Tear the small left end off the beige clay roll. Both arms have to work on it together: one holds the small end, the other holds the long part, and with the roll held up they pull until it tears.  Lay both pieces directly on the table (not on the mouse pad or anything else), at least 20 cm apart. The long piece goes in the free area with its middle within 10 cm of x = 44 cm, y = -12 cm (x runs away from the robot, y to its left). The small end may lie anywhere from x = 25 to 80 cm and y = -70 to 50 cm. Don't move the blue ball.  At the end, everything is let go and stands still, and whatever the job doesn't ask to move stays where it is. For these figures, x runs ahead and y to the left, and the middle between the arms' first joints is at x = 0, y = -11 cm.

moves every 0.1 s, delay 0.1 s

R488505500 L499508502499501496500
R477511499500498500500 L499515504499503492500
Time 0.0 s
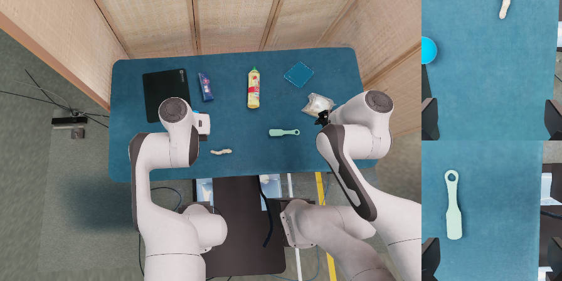C578 R604724300499600498503498400085e607638183 L476719297501600504503504400085e481639176

R463517499 L499524507498505488492
R454523499500497500500 L499530509497506485492
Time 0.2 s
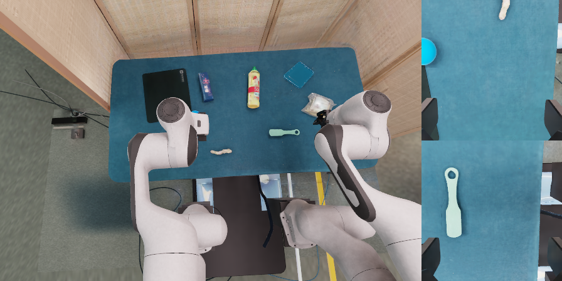C578 R600724300499600499504499400085e607638183 L476721298504600504502504400082e480638177

R451528498 L500534510497507483494
R463524499500498500500 L502528510497506487500
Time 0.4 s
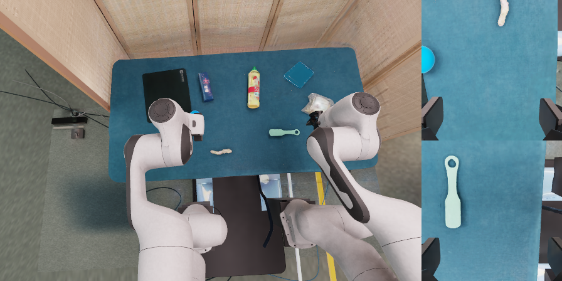C578 R593727299500600499507499400085e607638183 L475725298512599503500503400077e479637180

R464525499 L503527510497506487494
R463525500500498501500 L504527511497506486494
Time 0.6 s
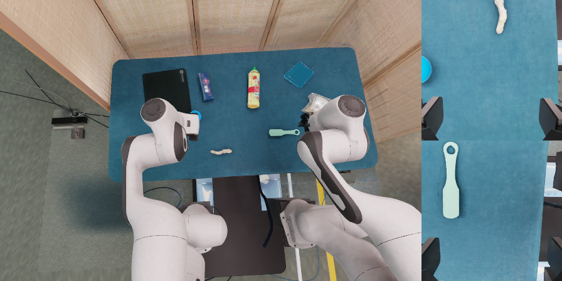C578 R588730299500600499508499400085e607638185 L474729299518598501498501400076e477636183

R458526500 L503529512498507484495
R465523499 L501524511498506488500
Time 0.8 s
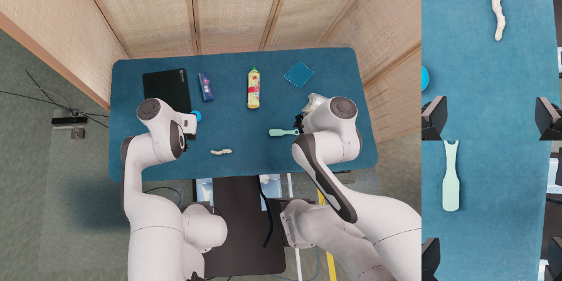C578 R582732299499600500509500400085e607637186 L475732300525597499495501400070e475634187

R463524499499499500500 L500525512498506488495
R461525499499498500500 L501526514498506487495
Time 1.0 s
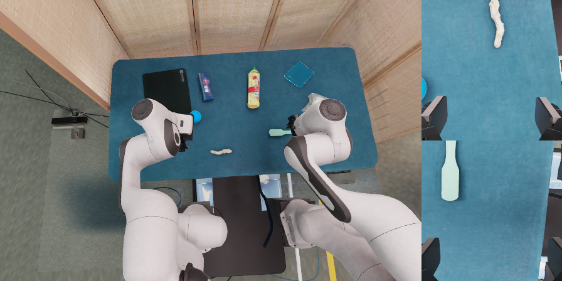C578 R577734299500600500511500401085e607636188 L475736300530595498493500400069e474633191

R456527499 L501527516498507485500
R464523499 L499523515498505488500
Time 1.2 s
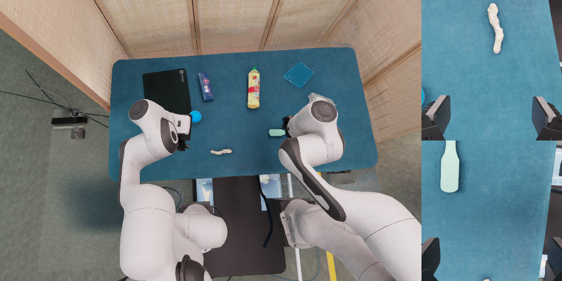C578 R572737299500600500512500401085e607635191 L475739301537593497491500400066e473632195

R463524499499499500500 L498524516497506488495
R461524500499498500500 L498526516497506487495
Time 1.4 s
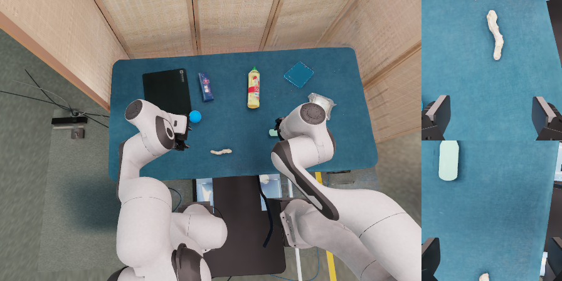C578 R567740298500600500513500401085e606634193 L475743302542591495489500401064e472631200

R456525501 L498528516497507485500
R463521501 L498524513497506488500
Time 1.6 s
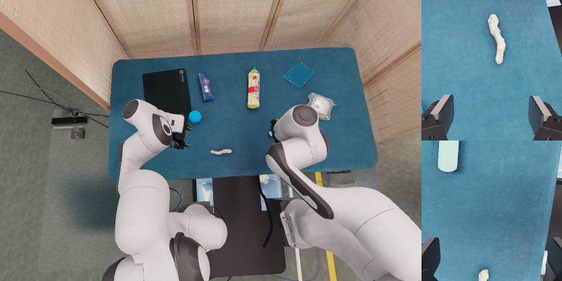C578 R562742298501600501515501401085e605633196 L475746303548588494487500401060e471631206

R460522501499499501500 L498523512497506489500
R458523502499498501500 L499521513497506489500
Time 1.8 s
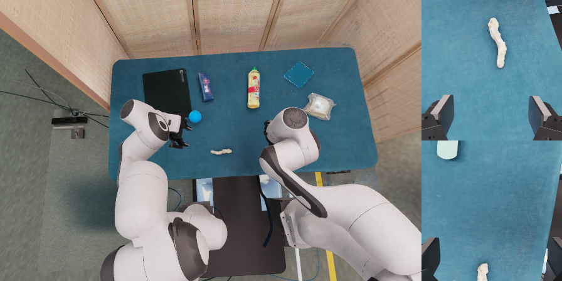C578 R557745297501600501516501401085e604632199 L474750304552585492485500401060e471631213

R452525502 L499522513497507487500
R460521501498499501500 L499518511497506490500
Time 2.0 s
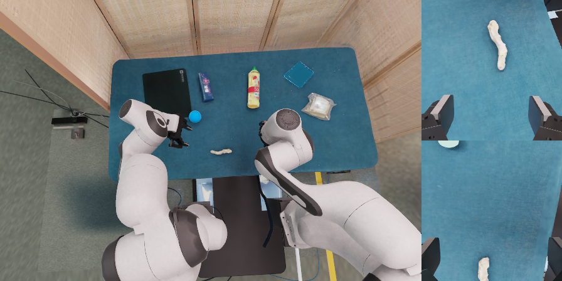C578 R551747297501600502518501402085e602632203 L474752305556582491483500401060e471631219

R458522501498498501500 L498518511497506491493
R457523502498498501500 L498517511497505491493
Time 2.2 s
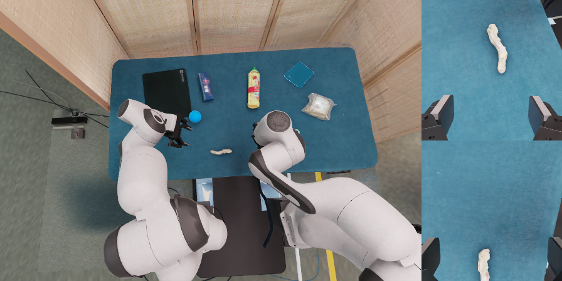C578 R546750297501600501519501402085e601631207 L474755306559580488481500402058e472631224

R453525502 L499517511498505490495
R461522502 L499514510498504492500
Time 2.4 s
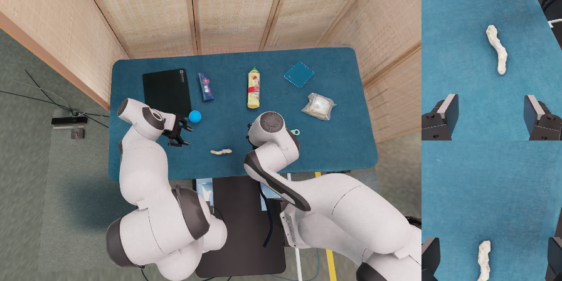C578 R540752297500600501520501402085e599631211 L474757306562577487480500402053e472632229

R460524502498498500500 L498513509498504493500
R459526503 L498511508498504493500
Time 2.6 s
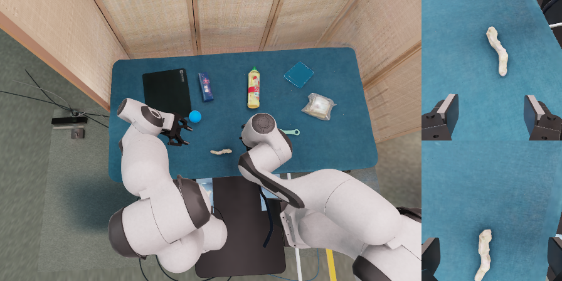C578 R535754296500600501521501402085e597630215 L474759307564576485478499402053e472633233

R459526503499497500500 L498510508499504493500
R456530502 L498509507499503494500
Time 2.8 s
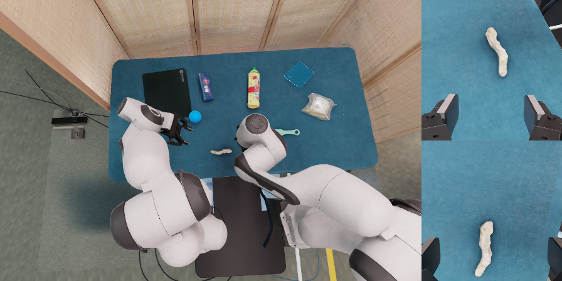C578 R530757297500600501522501403085e595631220 L474760308565574484477499403053e473634236

R454532501499497500500 L497508506499503495500
R462528502 L497505505499502495500
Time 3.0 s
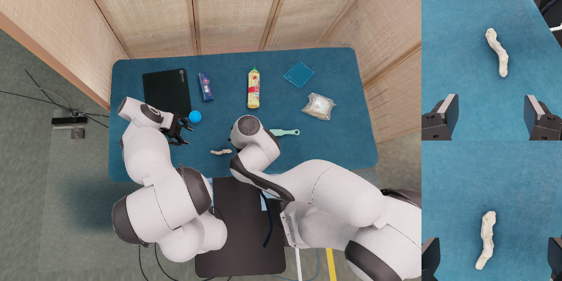C578 R525760296500600501524501403085e593631225 L474761308566573483476499403053e473635239

R464529501 L497503505500501496500
R467529502 L497501505500501496500
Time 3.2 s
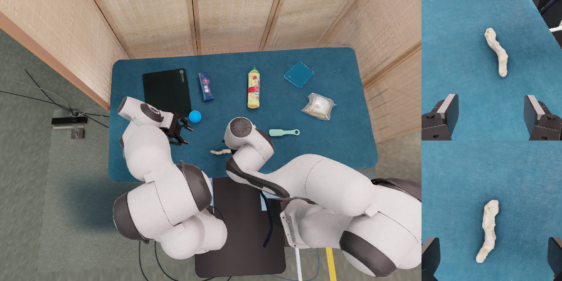C578 R520763296500600501525501403085e590632231 L474762308567573482475499403053e473635240

R473525502 L498501504500501497500
R476525502 L498500503500501497500
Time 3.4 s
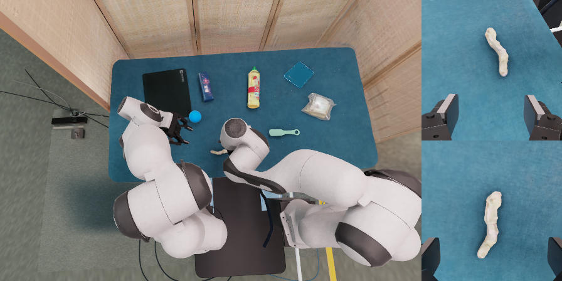C578 R517766296500600501525501403085e589633235 L474762308567572482475499403053e473635241

R479524502 L499501503500501497500
R482522502 L498501503
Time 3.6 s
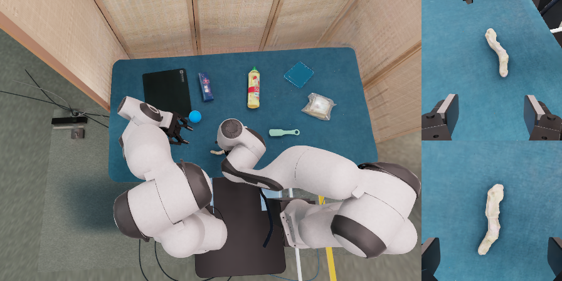C578 R514769296500600501525501403085e587634239 L474761309568572482475499403053e473635241

R485519501 L498502502
R488518501 L499501502
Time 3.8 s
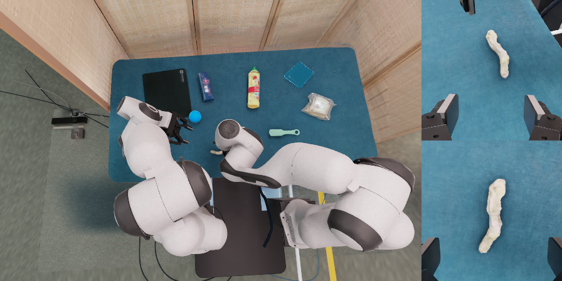C578 R512771296500600500525500403085e586635241 L473762309568571482475500403053e473636242

R490517502
R492516502
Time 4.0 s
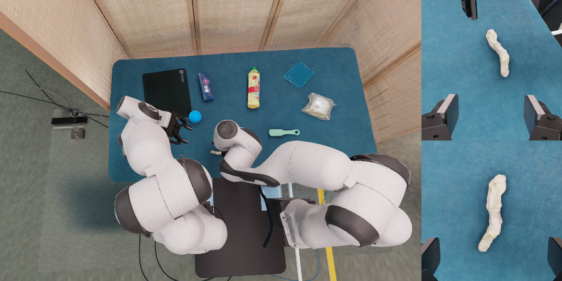C578 R512772296500600500525500403085e586636243 L473762309568571482474500403053e473636243

R493516502
R494515502
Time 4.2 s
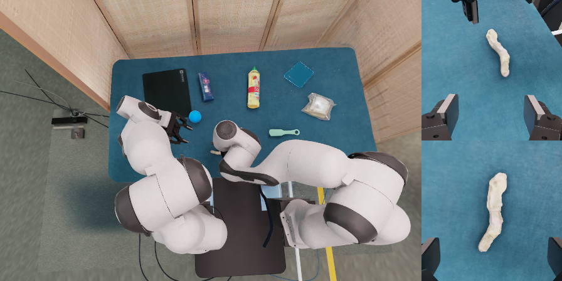C578 R511774296500600500525500403085e585637244 L473762309568571482474500403053e473636244

R495515502
R495513502
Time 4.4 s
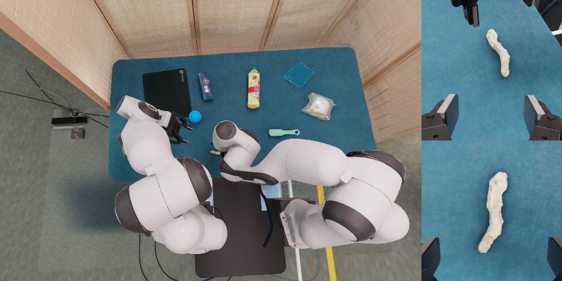C578 R511775296500600500525500403085e585637245 L473762309568571482474500403053e473636244

R495511502
R495509502
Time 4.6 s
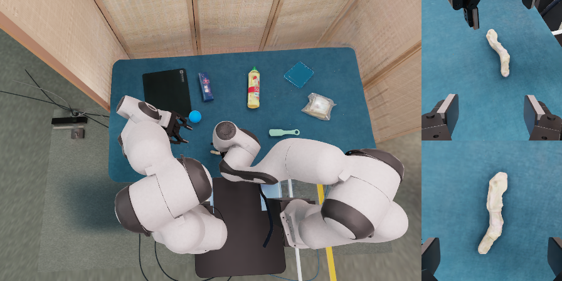C578 R511776296500600500525500403085e584637246 L473762309568571482474500403053e473636244

R495507502
R496507502
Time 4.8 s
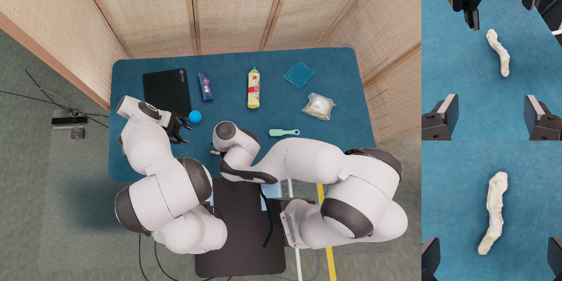C578 R511776296500600500525500403085e584638246 L473762309568571482474500403053e473636244

R496506502
R497505501
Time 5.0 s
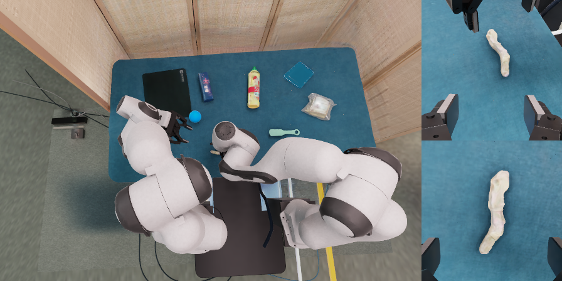C578 R510777296500600500525500403085e584638247 L473762309568571482474500403053e473636244

R498503501
hold
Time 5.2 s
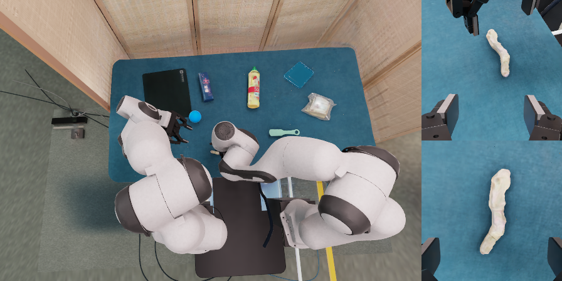C578 R510778296500600500525500403085e583639248 L473762309568571482474500403053e473636243

hold
R501498500
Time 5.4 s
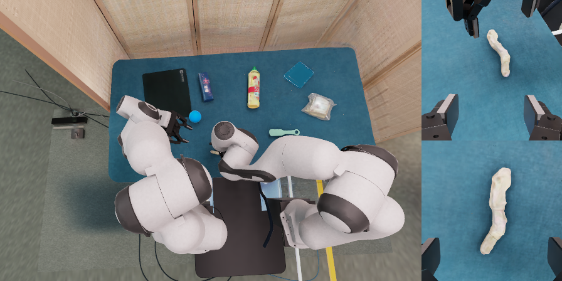C578 R509778297500600500525500403085e583639248 L473762310568571482474500403053e473636243

R501498500 L501501498
R501498499 L501501498
R501498499 L501501498
R501498499
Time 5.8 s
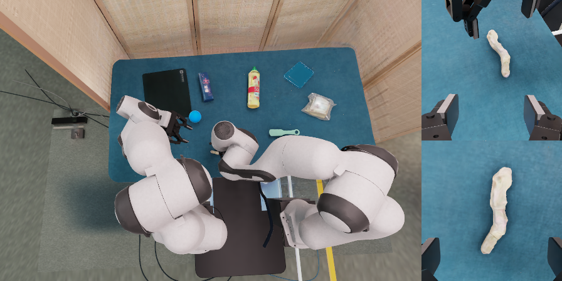C578 R509778297500600500525500403085e583639248 L473762309569570482474500403053e473636243

R501498499
R502498499
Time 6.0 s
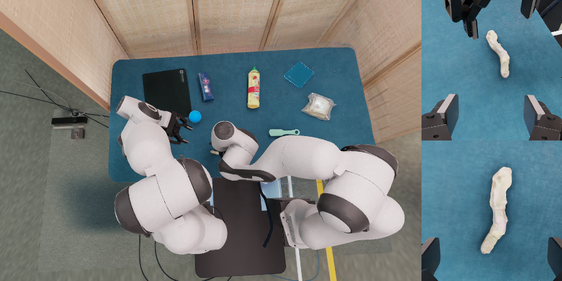C578 R509778297500600500525500403085e583639248 L473762309569570482474500403053e473636243

R502498499
R502498499
R506505500
R510511500
R515521500500500500492
R519529499500500500492
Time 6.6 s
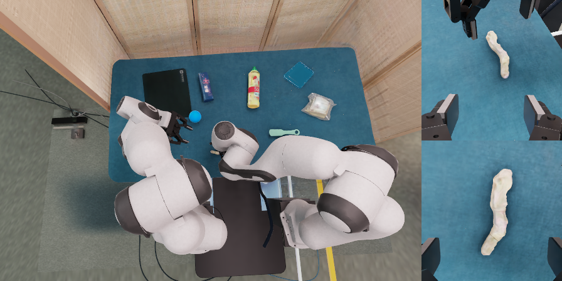C578 R511779297500600500525500403082e583639249 L473762309569570482474500403053e473636243

R517537498499501500491
R514542497
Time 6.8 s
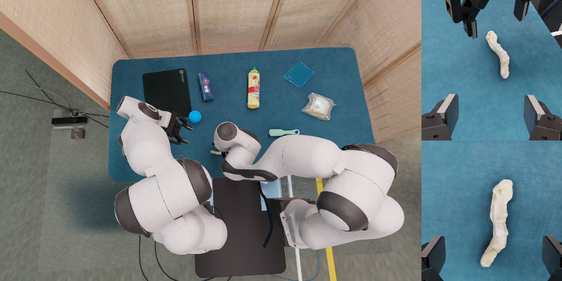C578 R514782297500600501525501403077e583640250 L473762309569570482474500403053e473636243

R507541497499501500492
R503538497
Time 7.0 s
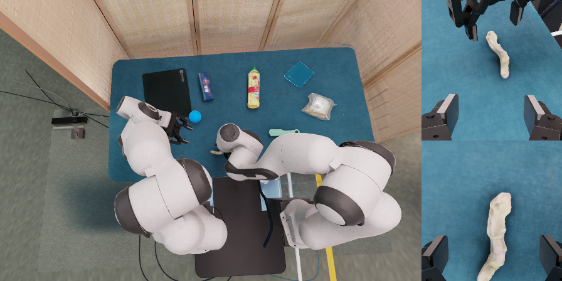C578 R516788297501600501524501403071e582641253 L473762309569570482474500403053e473636243

R499531498
R498524499
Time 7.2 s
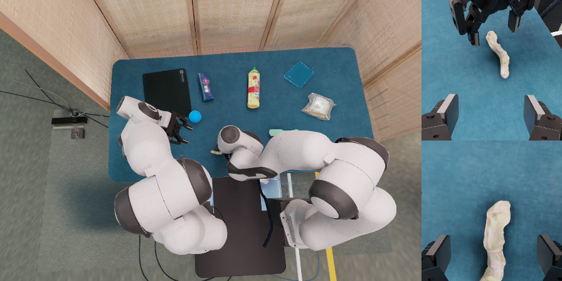C578 R517792297501600501524501403069e580643256 L473762309569570482474500403053e473636243

R497516501499500501492
R496510502499500501492
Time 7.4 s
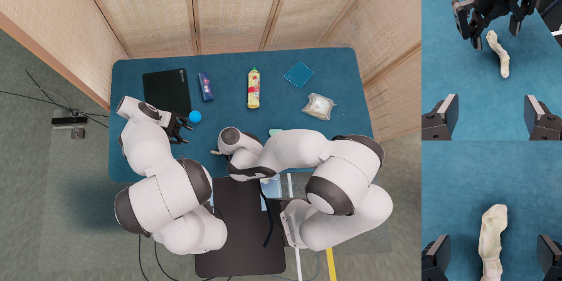C578 R517794296501600500524500403065e579644257 L473762309569570482475500403053e473636243

R496507503499500501487
R496506503500500501492
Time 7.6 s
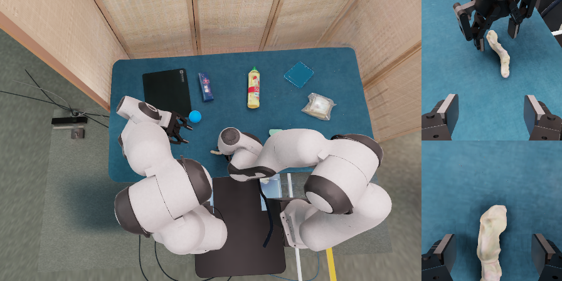C578 R517794296501600500524500403057e579644257 L473762309569571482475500403053e473636243

R497506503500500501488
R497507502499500500493
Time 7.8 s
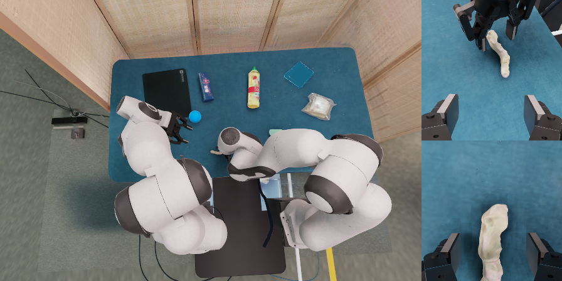C578 R517794296500600501524501403049e579645257 L473762309568571482475500403053e473636243

R498506502499500500488
R498505501499500500492
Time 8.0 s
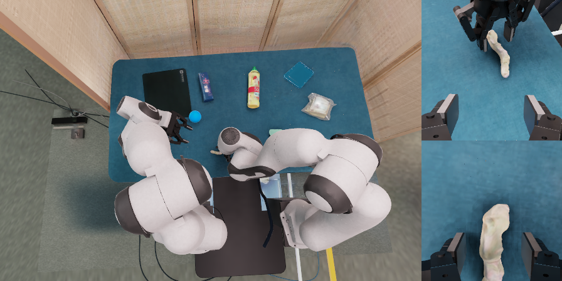C578 R516795296500600500524500403042e579645258 L473762309568571482475500403053e473636243

R499503501500500500460
R499502501500500500463
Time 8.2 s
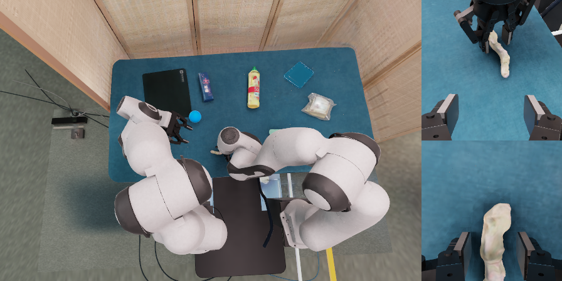C578 R516796297500600500524500403033e578646259 L473762309568571482475500403053e473636243

R500500500500500500467
R500499500500500500477
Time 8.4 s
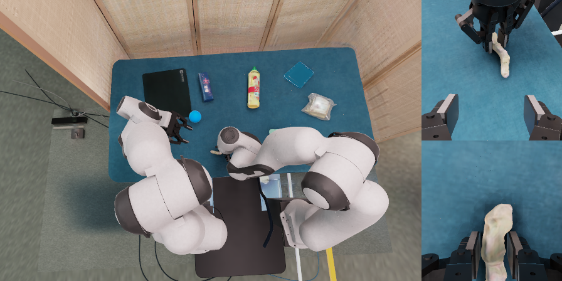C578 R516796297500600500524500403014e578646259 L473762309568571482475500403053e473636243

R500498500500500500486
R500498500500500500486
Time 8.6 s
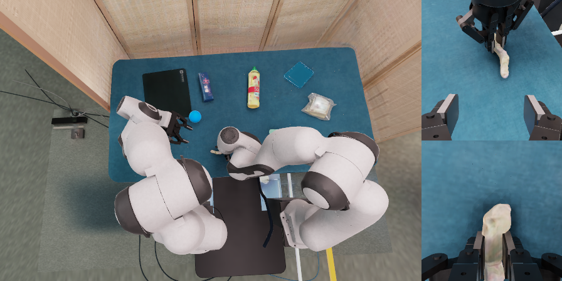C578 R516796297500600500524500403014e578646259 L473762309568571482475500403053e473636243

R500484501500500500486 L513504500
R500470502 L527509501
R501458508 L538512502
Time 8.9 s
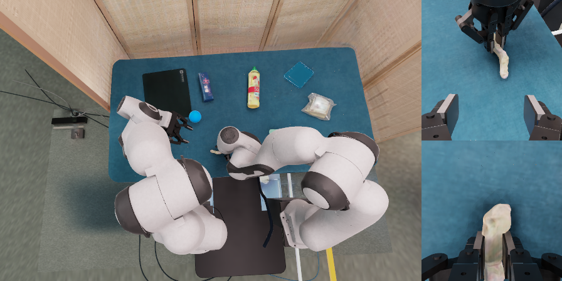C578 R515795297499600500524500403014e579645259 L475763309568571481474499403053e474636243

R505449512 L543512503
R508448515 L540511503
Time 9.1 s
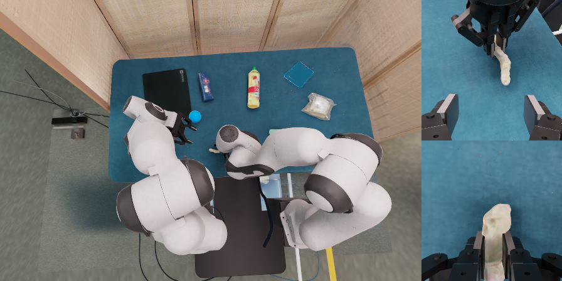C578 R514790299499600500523501403014e580643256 L482765309567571480473499404053e475636243

R510456513 L531508503
R511465511 L524506503
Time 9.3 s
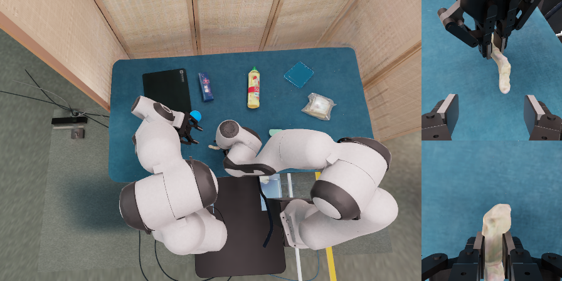C578 R514783303499600501523502403014e583641253 L487767309567571480473499404053e476636244

R510474509498498498490 L519504503501497499500
R509480508498498498490 L516504504501497499500
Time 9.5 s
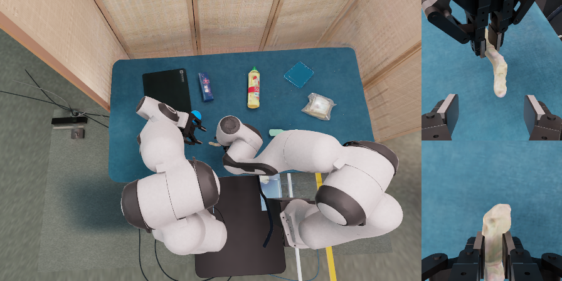C578 R514779305499600502523502403014e584640251 L490768309567571480473499404053e477636244

R508484507498498499490 L515503503
R507486505498498499490 L513502503
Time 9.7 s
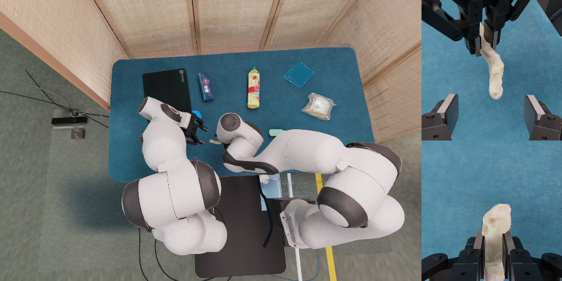C578 R515777307499600502523502403014e585639250 L492768309567571480473499404053e478636244

R506488502497498499490 L511501503
R506488501497498499490 L510501504
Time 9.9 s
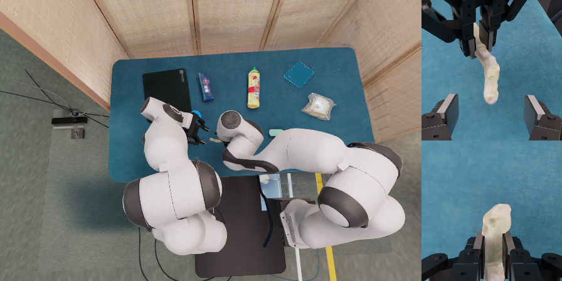C578 R515776308499600502523502403014e585639250 L494769309567571480473499404053e478636244

R506488501497498499490 L510501504
R506488502498498499490 L510501504
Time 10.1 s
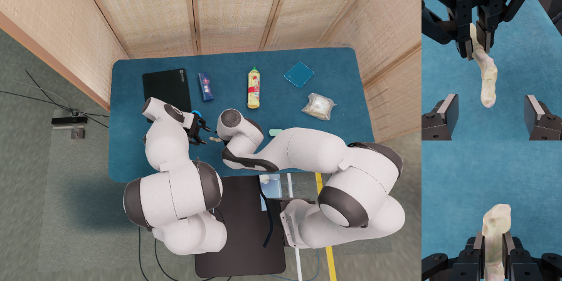C578 R515776309499600502523502403014e585639250 L495769310567571481473499404053e478636244

R506488501498498499490 L509501503
R506490499498498499490 L507501503
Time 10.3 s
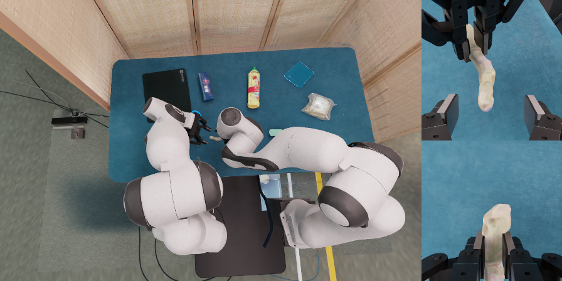C578 R515775311499600502523502403014e585639251 L496769310567571481473499404053e479636244

R507491497497498499490 L505501503
R507492495497498499490 L504500503
